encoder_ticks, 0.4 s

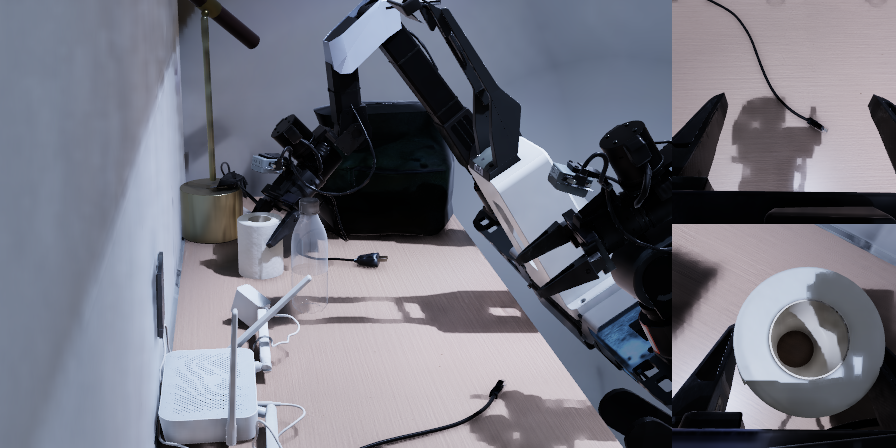R joints 3 96 -31 -54 14 -15, 411 -265 72, 69 31 -66, 40 -91 0, 76. L joints 0 0 1 0 -3 1, 133 302 193, 83 -11 -54, -12 -99 2, 101. Camera 596 1406 632, -18 -93 -31, -98 19 0
2086,3137,1698,1438,2209,1876,76,2050,2050,2061,2045,2013,2065,101

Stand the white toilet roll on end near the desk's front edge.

2082,3135,1705,1432,2209,1880,36,2050,2050,2061,2045,2013,2065,101
